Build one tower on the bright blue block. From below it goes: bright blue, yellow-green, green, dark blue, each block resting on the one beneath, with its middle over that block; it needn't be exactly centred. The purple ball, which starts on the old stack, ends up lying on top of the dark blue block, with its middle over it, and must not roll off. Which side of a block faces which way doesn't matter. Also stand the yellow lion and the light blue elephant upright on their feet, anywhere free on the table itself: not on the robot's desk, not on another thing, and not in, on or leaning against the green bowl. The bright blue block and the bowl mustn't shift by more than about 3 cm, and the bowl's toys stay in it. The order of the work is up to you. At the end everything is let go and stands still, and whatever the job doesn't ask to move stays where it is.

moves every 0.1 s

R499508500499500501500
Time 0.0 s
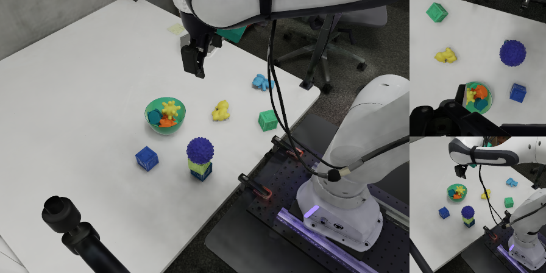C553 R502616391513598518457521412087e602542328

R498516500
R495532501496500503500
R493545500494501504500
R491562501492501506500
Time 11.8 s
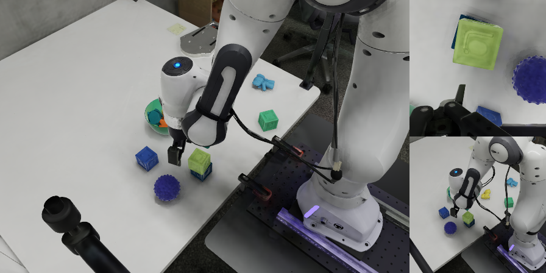C553 R482702389499600501466500406087e547546368

R543476514499496498500
R533481508499497499500
R527484505499497499500
R519488500
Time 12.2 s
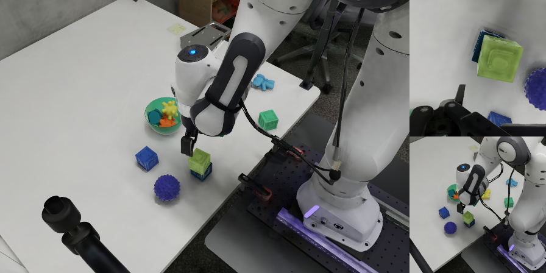C553 R491698394499600501468500405087e555542365

R514491498
R511493496
R509494496
R509495496
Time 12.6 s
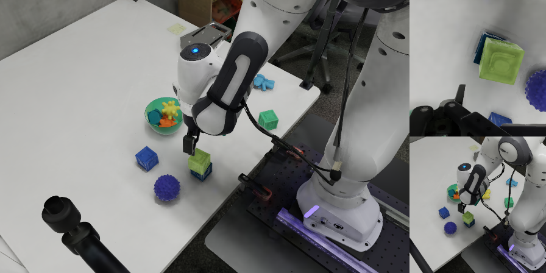C553 R492697394499600501468500405087e556541364

R509495496
R508495497
R505496499
R503497500
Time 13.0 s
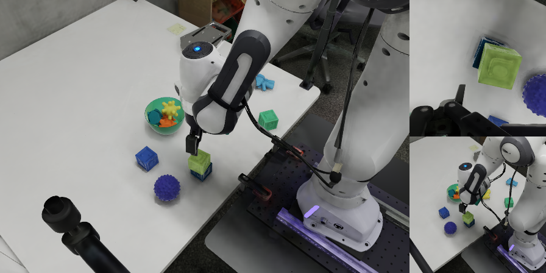C553 R494696394500600500469500405087e558541362

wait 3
R499502500
R499502500
R499502500
R499502500
R499502500
R499502500
R499502500
R499505500500503500500
R498508499500505500500
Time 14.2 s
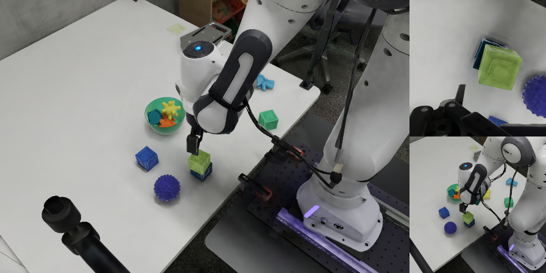C553 R495695394500600500470500405087e559540362

R498515499500511500500
R497521500501515500500
R496531500501517501500
R495538500501518501500
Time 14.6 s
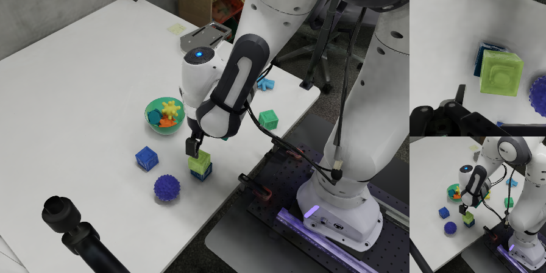C553 R496701393501600499457500410087e555542365

R494542499501513501500
R493544499501509500500
R492540500501505500500
R491537502501503501500
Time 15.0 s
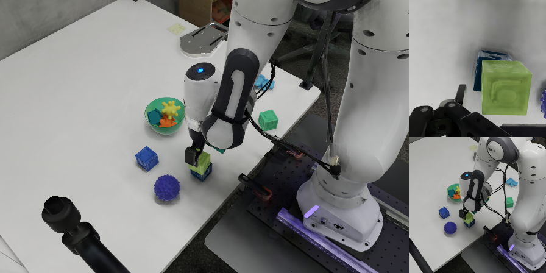C553 R497710392501600499450500413087e546547371

R491529503
R492524503
R493515503
R493509502
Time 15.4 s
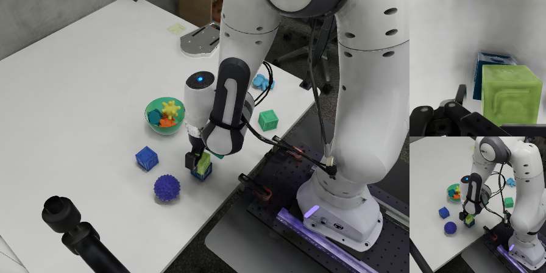C553 R496718393501600499449499414087e539552375

R493504502
R494502502
R494501502
R495502501
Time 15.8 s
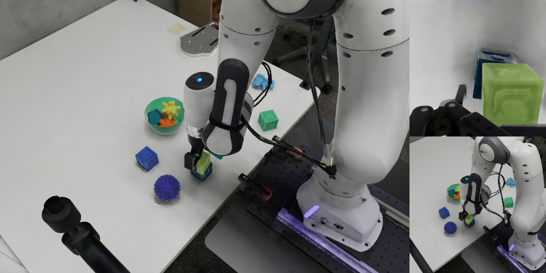C553 R495718393500600499449500414087e538553375

R496502501
R497502500
R499502500
hold
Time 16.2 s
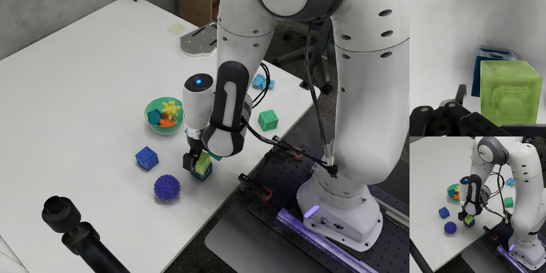C553 R494719393500600500449500414087e537554375

hold
hold
hold
hold
R500499500500500500460
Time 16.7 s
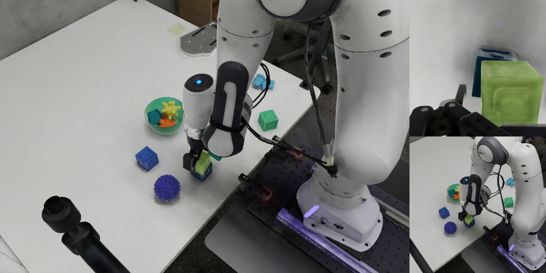C553 R494719393500600500449500414086e537554375

R500499500500500500460
R500499500500500500460
R500499500500500500460
R500499500500500500460
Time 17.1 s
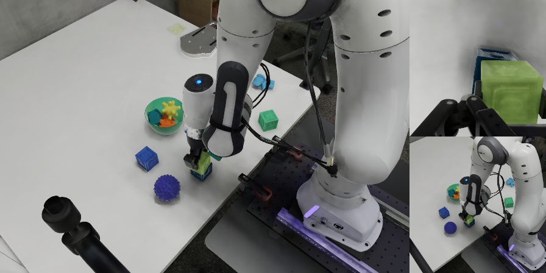C553 R494719393500600500449500414055e537554375

R500499500500500500460
R500499500500500500460
R500499500500500500460
R500499500500500500460
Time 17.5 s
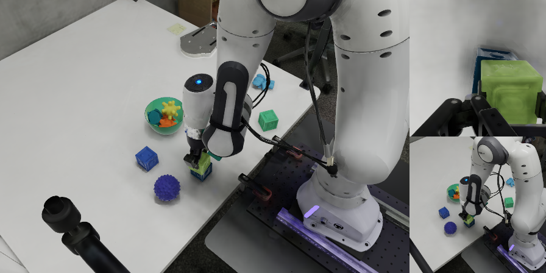C553 R494719393500600500449500414048e538553375

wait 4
R500491500
R500482500
R493468502500501499490
R487456503499502499490
R464455509499506499490
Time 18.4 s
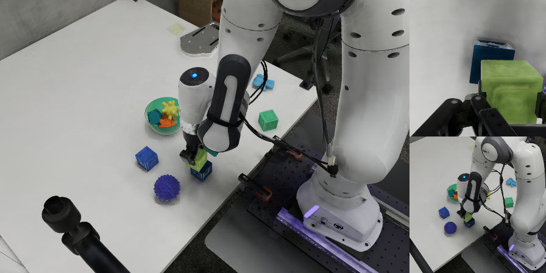C553 R491712394500600501448500415048e541551373

R444459515500508499490
R428473518499510499490
R418487518499512499490
R419504515498512499490
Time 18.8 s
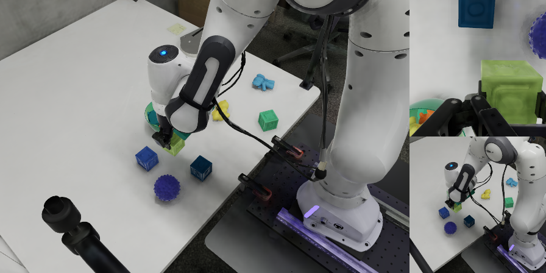C553 R471701401498600503440501420048e542550371

R422518512497511498490
R436534510497509498490
R448543510497508498490
R467546507497506498490
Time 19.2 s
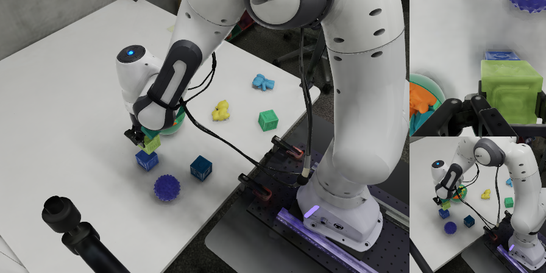C553 R454704404498600502434500425048e533557374

R482545503498504497490
R491537501498502498490
R494530499
R494519499
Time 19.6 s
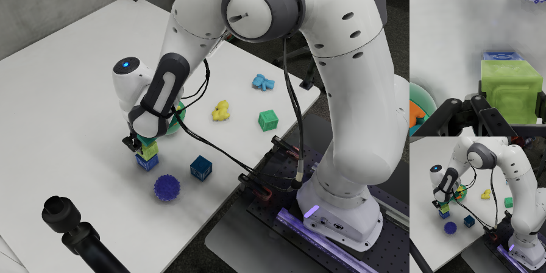C553 R451715405500600500432501426048e525565378

R495512499
R495507499
R496505499
R497505499
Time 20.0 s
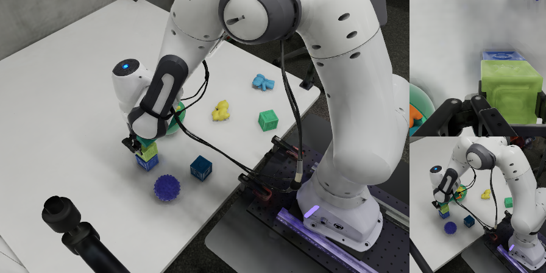C553 R450717405500600500432500426048e524567378

R497505499
R498505498
R498504498
R498503499
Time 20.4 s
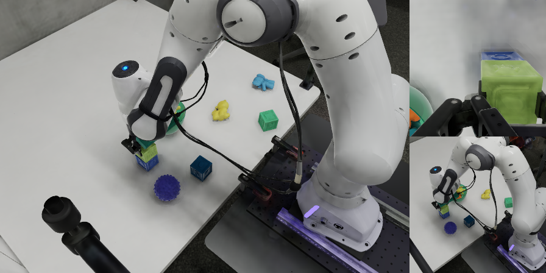C553 R449718404500600500432500427048e523567378

hold
hold
hold
hold
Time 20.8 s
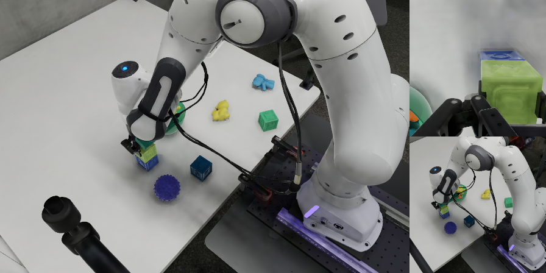C553 R449718404500600500432500427048e523568378

hold
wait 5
R501499500500500500539
R501499500500500500539
R501499500500500500539
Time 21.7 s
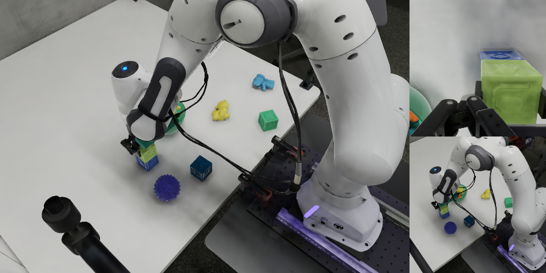C553 R449718405500600500432500427055e523568378

R501499500500500500532
R501499500500500500523
R501499500500500500513
R501499500500500500505
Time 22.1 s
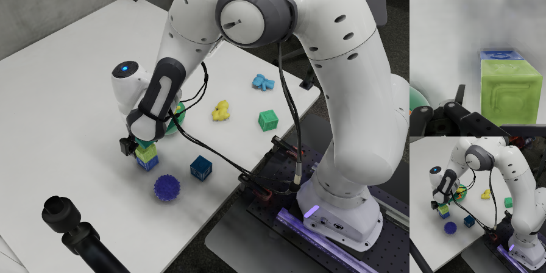C553 R449718404500600500432500427087e523568378

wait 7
R501490500
R501481500
R505466503500499499500
R510454506
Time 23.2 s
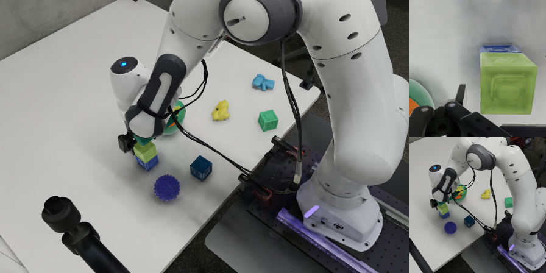C553 R448715405499600501431500427087e524566378

R528455525497497495500
R544461543495496493500
R557472558494495492500
R563482565493495492500
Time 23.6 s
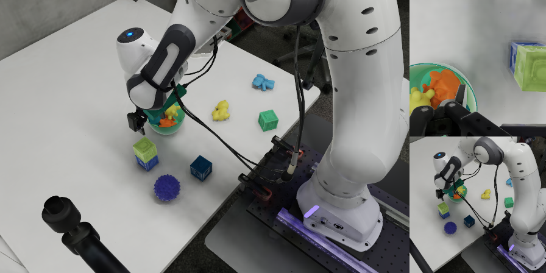C553 R459702419505600498434502425087e534559379

R563490565492494491500
R560494562492494491500
R556496563492493492500
R553497565492493492500
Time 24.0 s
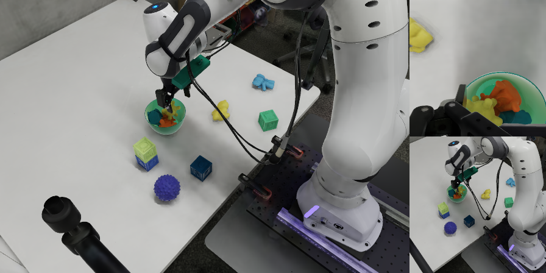C553 R480699439513599492439502421087e541558387

R552499567492493492500
R551503570492494492500
R551507572492494491500
R552510574493493491500
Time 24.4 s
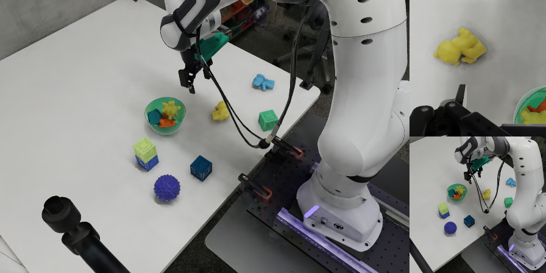C553 R495697456519597486442500418087e545560393

R552512575493493491500
R553513576493493491500
R554514576492493490500
R555515577492493490500
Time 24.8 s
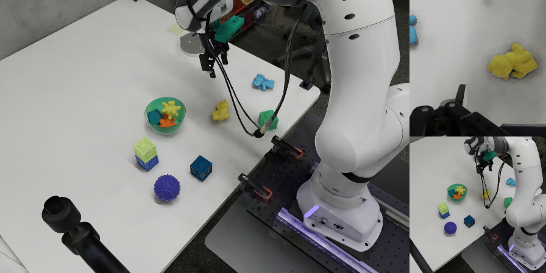C553 R515698479528594480448497415087e547569405

R555518578492494490500
R556520578493494491500
R554523573493494491500
R551525567493495492500
